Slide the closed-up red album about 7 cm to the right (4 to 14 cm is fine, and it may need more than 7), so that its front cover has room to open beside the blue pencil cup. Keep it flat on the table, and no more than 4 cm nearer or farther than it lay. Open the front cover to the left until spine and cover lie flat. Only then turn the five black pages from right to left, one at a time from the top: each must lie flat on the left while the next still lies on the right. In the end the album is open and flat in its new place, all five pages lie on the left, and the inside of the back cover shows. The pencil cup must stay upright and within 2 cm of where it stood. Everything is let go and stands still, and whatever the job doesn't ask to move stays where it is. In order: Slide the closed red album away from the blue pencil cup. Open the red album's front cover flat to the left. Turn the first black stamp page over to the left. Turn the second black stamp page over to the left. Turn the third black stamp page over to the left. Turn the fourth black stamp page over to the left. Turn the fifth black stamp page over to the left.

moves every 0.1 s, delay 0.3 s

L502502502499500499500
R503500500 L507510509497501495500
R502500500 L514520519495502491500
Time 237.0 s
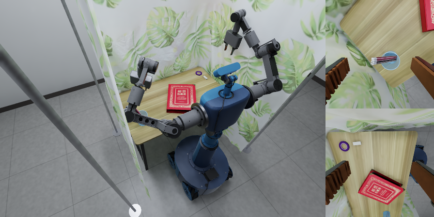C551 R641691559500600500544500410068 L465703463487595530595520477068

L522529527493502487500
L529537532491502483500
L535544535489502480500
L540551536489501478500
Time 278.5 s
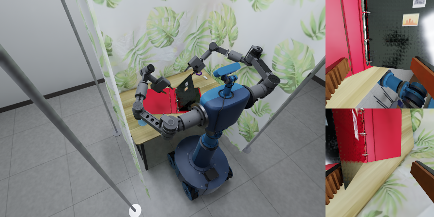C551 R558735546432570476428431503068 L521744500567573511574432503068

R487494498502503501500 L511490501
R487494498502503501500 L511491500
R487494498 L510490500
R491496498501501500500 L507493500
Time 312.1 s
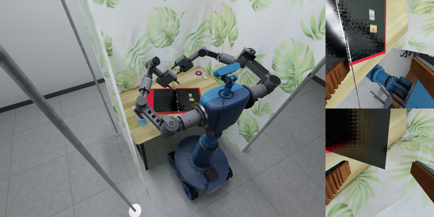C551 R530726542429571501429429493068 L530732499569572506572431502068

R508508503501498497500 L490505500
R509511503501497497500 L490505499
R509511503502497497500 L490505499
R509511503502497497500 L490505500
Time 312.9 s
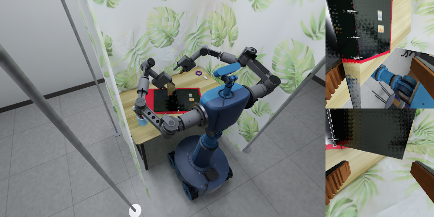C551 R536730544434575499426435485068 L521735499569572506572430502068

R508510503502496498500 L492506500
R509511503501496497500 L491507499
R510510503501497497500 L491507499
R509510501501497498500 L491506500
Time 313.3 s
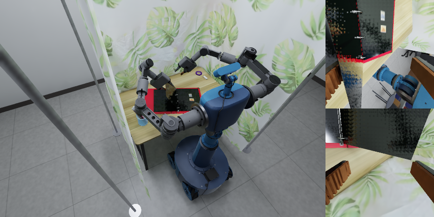C551 R539734545437577498424437481068 L518737499569572506572431502068

R510511503501496498500 L491506500
R510511503501496497500 L491507500
R506507502501498498500 L494505500
R506507501501498498500 L495505500
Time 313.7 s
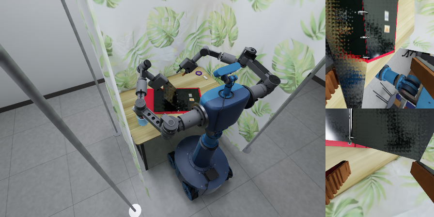C551 R543738546440580496423441475068 L514740499569572506572430502068

R509509501501497498500 L493507499
R511510501501496498500 L492508499
R511510502501496497500 L492508500
R510510502501496497500 L493508500
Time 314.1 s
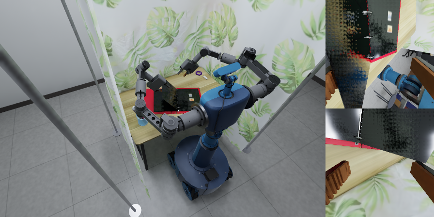C551 R547742547443582495423444471068 L511743499569572506572430502068

R510511502501496498500 L493508500
R510511502501497497500 L493508500
R507507501 L495505499
R507506500500497499500 L495506499
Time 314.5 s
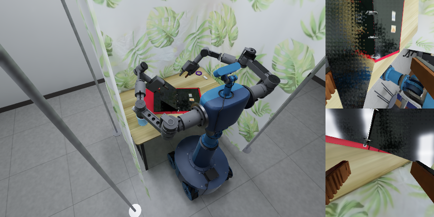C551 R551746547446584493423447465068 L508746499569572506572430502068

R509508501500496498500 L494508500
R511510501500496498500 L494509500
R511510500501496498500 L494509500500500501500
R511510501501496497500 L494509500
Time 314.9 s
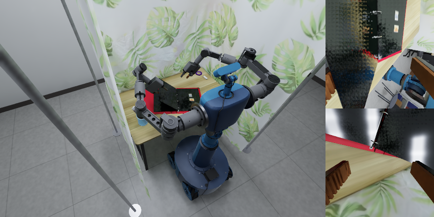C551 R555749548449586491422450462068 L505749499569572506572430502068

R511510501500496497500 L494509499
R511510501500496498500 L494510499500499501500
R507506501 L496506500
R507506500500498498500 L496506500
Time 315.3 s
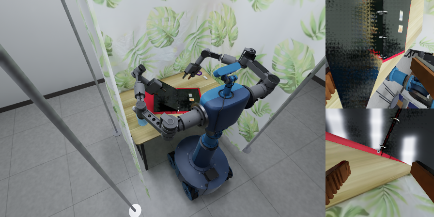C551 R559754548453587489423453456068 L503752499569572506572431502068

R509508500500496498500 L496509500
R511509500500496498500 L495510500500500501500
R511510500500496498500 L495510500
R511510500501496498500 L495510499
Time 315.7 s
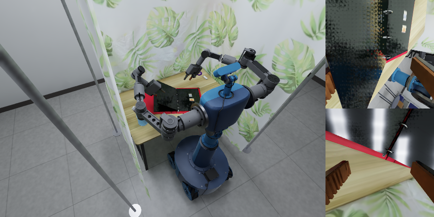C551 R562757548455589487425455452068 L501756499568573507573432503068

R511510499500496498500 L495510499501500501500
R512509500500495498500 L495510500
R508506500500497498500 L497507500
R508505500500498498500 L497507500
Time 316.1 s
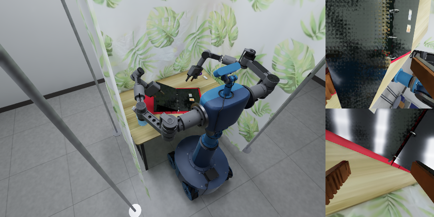C551 R568761548459590484427458446068 L499760498567574507574433502068

R510507500500496498500 L497509500
R512508499500495498500 L496511500500499500500
R512508499499496498500 L496511499
R512508499499496498500 L496511499
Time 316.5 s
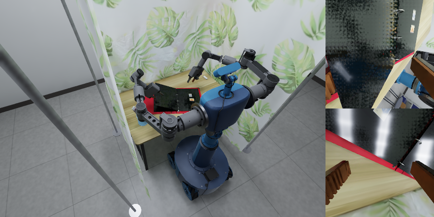C551 R571763548462591483429460443068 L498763498567574507574433502068

R512508499500495498500 L496511500
R512507499500495499500 L497510500501499500500
R512506499499496499500 L498511500
R513506499499496498500 L497512499
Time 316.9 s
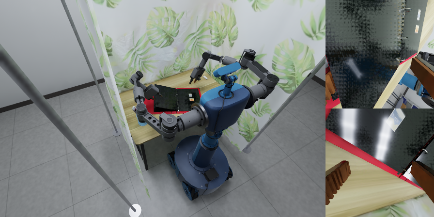C551 R576767547466592480432461438068 L496768498567574508574433503068

R513506498499495498500 L498512500
R513506498500495498500 L498512500501499500500
R513506498500495498500 L498512500
R513506499499495498500 L497512499
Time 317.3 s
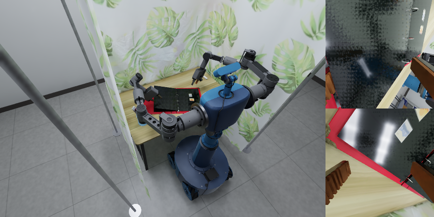C551 R581769547470592476436462433068 L495773498567574509574433503068

R510505499499496499500 L499509499
R506508499 L496504500501499501500
R505511499500499499500 L492501500
R505512499500498499500 L490501499500500501500
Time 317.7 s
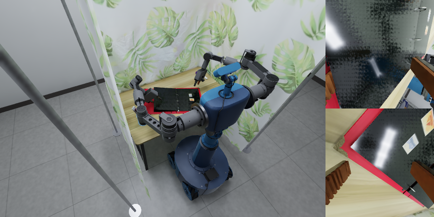C551 R586772546474593474440463429068 L494777498567574511574433503068

R504511499 L492501500500500502500
R503510500 L494500500
R503510500499499499500 L494500499
R503509499 L494500500
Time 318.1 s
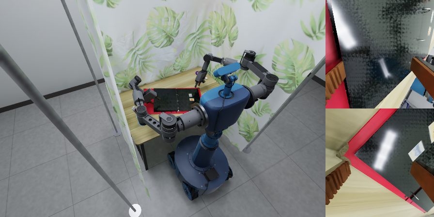C551 R588776545475593473441463428068 L491778498565575511575434503068

R502507498 L495500500500499501500
R502506500500499500500 L496500500
R502506500 L495500500
R501504499 L496502500501500501500
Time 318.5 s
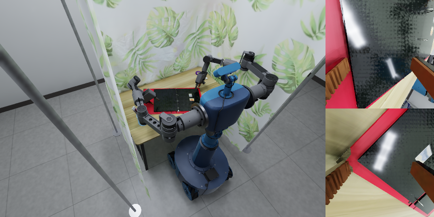C551 R589780545476593472442463428068 L489778498565576512576435503068

R499502499 L497503500
R499502499 L496503500
L497503500500500501500
L498503499
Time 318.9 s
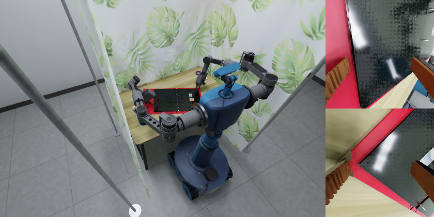C551 R590781545476593472442463427068 L487778498564576513577436503068

R499501500 L497502499
R499501499 L497502500500500501500
L498502500
R500501500 L499502500
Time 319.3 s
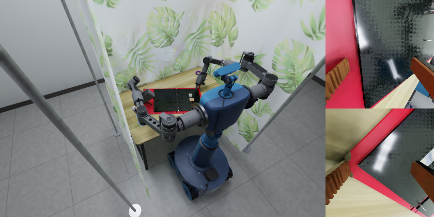C551 R589782545476593472442463427068 L486779498563577513577436503068

R500501500 L498502500
R499501499 L498502500501499501500
L498502500
R500501500 L497502499
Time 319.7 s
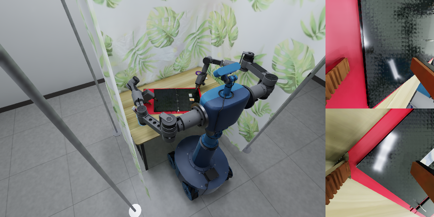C551 R589782544476593472442463427068 L485780498562577514578437503068

R500501499 L498502499
R500501499 L498502500
R500501500 L498502500
R499501499 L498502500
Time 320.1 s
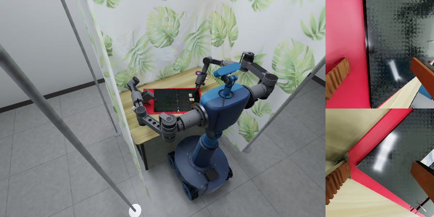C551 R589782544476593472442463427068 L484781498561578515578438503068

L499502500
hold
hold
hold
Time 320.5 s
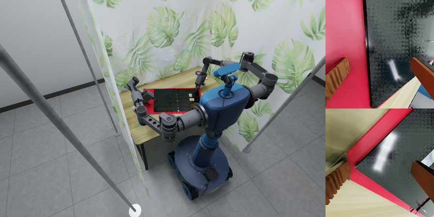C551 R589783544476593472442463427068 L484781498562577514578437503067

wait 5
R499501498
R497501495
R496499495499502501500
R496498496497503502500
R497493499495505503500
R498488501495507503500
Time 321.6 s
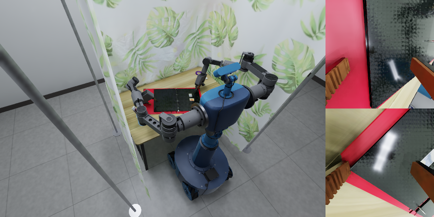C551 R588783543476593472441463428068 L484781498562577514578437503067

R499489502496506502500
R498489502495507501500
R497487502494509500500
R497488502496508500500
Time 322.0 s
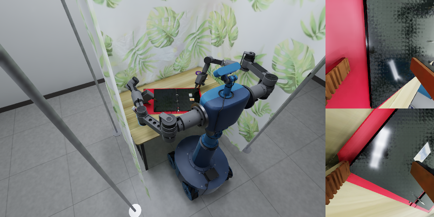C551 R587780543470590468437456436068 L484781498562577514578437503067

R497488502497507501500
R497487502496507501500
R497486503496507500500
R498490501497505500500
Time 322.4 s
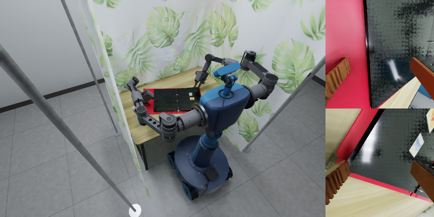C551 R586775544466587466430452448068 L484781498562577514578437503067

R497490501497504501500
R496487502496505501500
R496486502496505501500
R497490501498504501500
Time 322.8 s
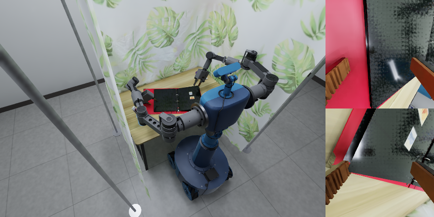C551 R585770544462585464426449456068 L484781498562577514578437503067

R494481502495507503500 L510480500
R490469504490510506500 L522459500499501499500
R485466504491511505500 L531457501
R482467503493511504500 L539464501500502498500
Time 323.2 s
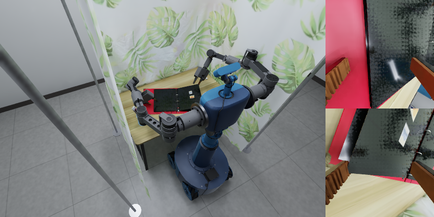C551 R583764545457582462424445466068 L486779498561578514578438504068

R478469501496511503500 L539467501500502498500
R476472500497511502500 L537468501499501498500
R486484500499506501500 L520482501
R496496500 L505496500
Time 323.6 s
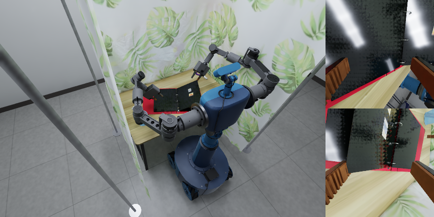C551 R576750547446575462423437487068 L501762498564576512576435503068

hold
hold
hold
hold
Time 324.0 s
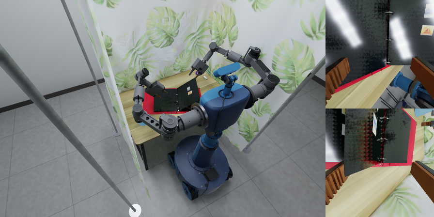C551 R572746546443574464423436491068 L506757499565575511576435503068

R487489499500505501500 L513487501
R474479498500509502500 L527474501500501499500
R469477496502510503500 L530470501500502498500
R467478495503510503500 L529472501499501498500
R476485497503506502500 L521480500
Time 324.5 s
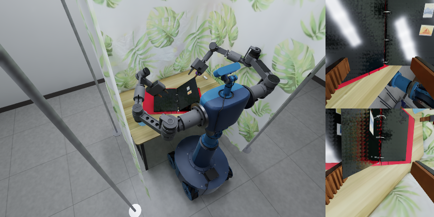C551 R565741546439573470424435499068 L513751499566575511575434503068

R485492498503503501500 L513488500
R487494499502502501500 L511490500500501499500
R487494499502502501500 L511490500
R487494498502503501500 L511490500
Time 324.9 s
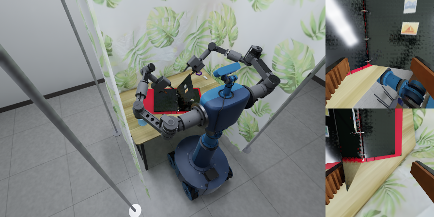C551 R556735545434572478426433503068 L521743499567574509574433503068

R487494498502503501500 L510490501
R487494498502502501500 L510490500500501499500
R491496499 L507493500
R491497499502502500500 L507493500
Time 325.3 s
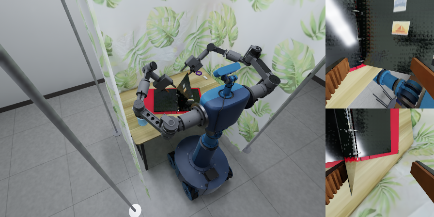C551 R551733544433572482426432504068 L525739499567573509574432503068

R488497499503502501500 L509492500
R486497499503501501500 L510491500
R486497499503502501500 L510490500499500499500
R486497498503502501500 L510491501
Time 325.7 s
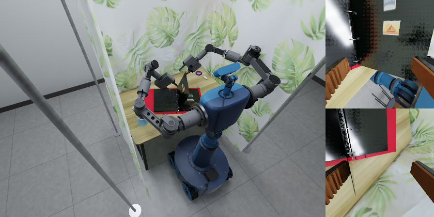C551 R546731544432572486427431504068 L528736499568573508573432502068

R486497499503501501500 L510491501
R486497499503501501500 L510491500
R490497498 L507493500
R490499499503500501500 L503497500
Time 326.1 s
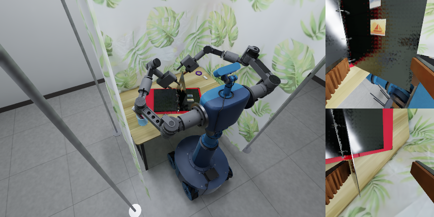C551 R540730543430571491428430503068 L532732499569572508572431503068

R487500499504500501500
R486500498505500501500
R486500498505500501500
R486500499504500501500
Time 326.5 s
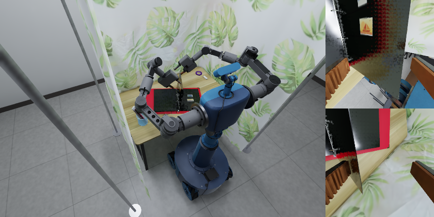C551 R535729543429570496430429500068 L534730499569572508572431503068

R485500499504500501500
R485500498505500501500
R491500498503500501500
R502496499501500499500 L495501500
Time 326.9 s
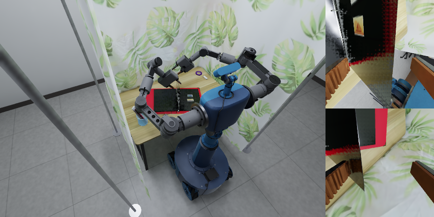C551 R529728543428569501431428495068 L534730499569572508572431503068

R509492500 L491502499
R510489501500500498500 L490503499
R510489502500500497500 L490503500
R506493500 L493502500
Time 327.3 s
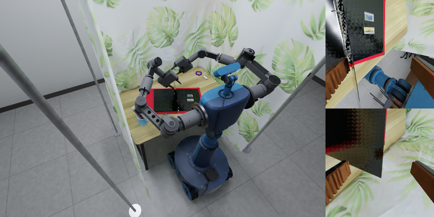C551 R529727542428570501430429494068 L533730499569572508572431503068

R505503499497502498500 L494503500
R507509501495504497500 L492504500
R508511501494505497500 L490504500
R509512500494505497500 L490503500
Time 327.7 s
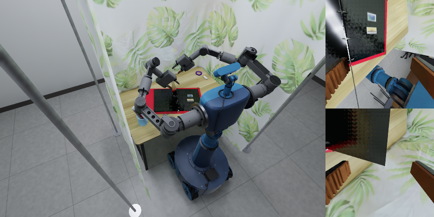C551 R532725542431572501428431496068 L530731499569572508572431502068

R507509501496503497500 L493502500
R507508501496504497500 L493503500
R508510500495505497500 L492505499
R509512501495505497500 L491505499
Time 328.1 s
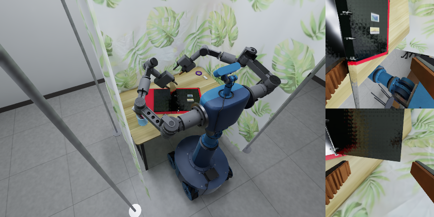C551 R535729543434575500425434506068 L526733499569572508572431503068

R509512501494505496500 L491505500
R507508500496503497500 L493503500
R507508499496504497500 L493504500
R509510500495505497500 L492505500
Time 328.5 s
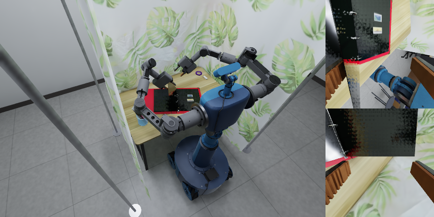C551 R539734544438579499422439517068 L523735499569572508572431502068

R509511501495505497500 L491505500
R509511501495505496500 L491505500
R507508500496504497500 L494504500
R507507500496504497500 L494505500
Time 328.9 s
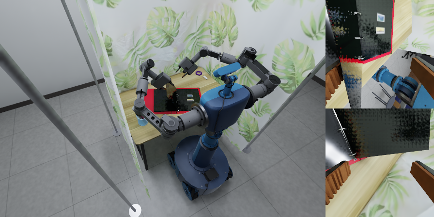C551 R542737543441581497422444526068 L519736499569572508572431502068

R509509500495505497500 L492506499
R510510500495506496500 L492506499
R511511501495505496500 L492506500
R507508500497503497500 L494505500
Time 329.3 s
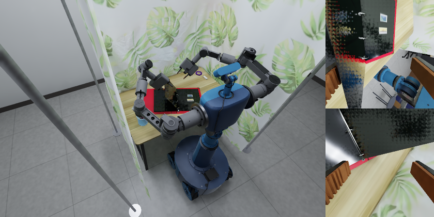C551 R545741543445583495421450536068 L516738499569572508572431502068

R507507500497504497500 L494505500
R509509500496506497500 L493506500
R510510499495506496500 L492507500501500499500
R511510500495505496500 L492507500
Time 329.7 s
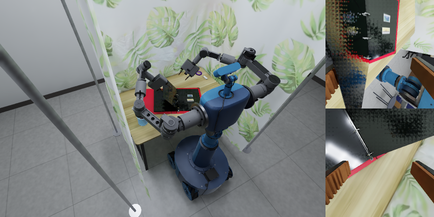C551 R549745543449586494421457544068 L514741499569572508572431502068

R508507500497504497500 L495505499
R508507499497504497500 L495505499
R509509499496505496500 L493507500
R511510500495506496500 L493508500
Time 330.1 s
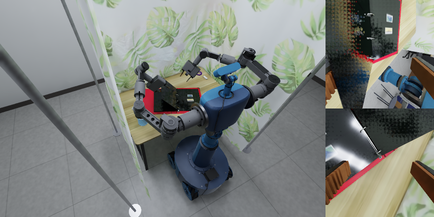C551 R553749543453588492423464553068 L511743499569571509572430502068

R511510499495506496500 L493508500
R508507500497504497500 L495505500
R508506499497504497500 L496506500500499501500
R510508499496506496500 L495508500
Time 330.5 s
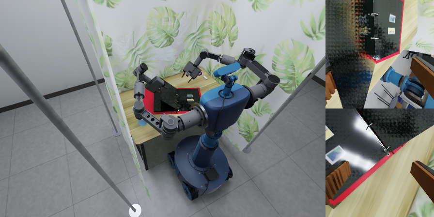C551 R557753542457590490426472561068 L507746499569571509572430502068

R511509499496506495500 L493508499
R511509499496506496500 L493508499
R507506499497504497500 L495506500
R508506500497504497500 L496506500
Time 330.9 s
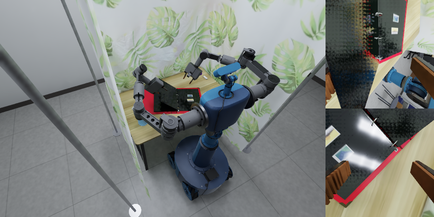C551 R561756542462592488430480568068 L506749499569572509572431502068

R510508498497505496500 L495508500501500501500
R512509499497506495500 L495509500
R512509499496506495500 L494509500
R508506499497504497500 L496506500
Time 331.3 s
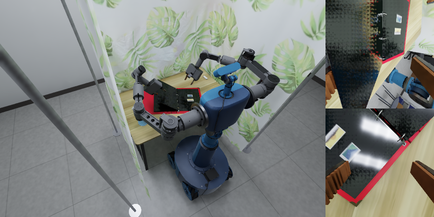C551 R565759542466593486434487574068 L503752499568572510573431502068

R508506499498505497500 L497507500500499501500
R511507499497506496500 L496509499
R512508499496506495500 L495509499
R512508498496506495500 L495509500500500501500
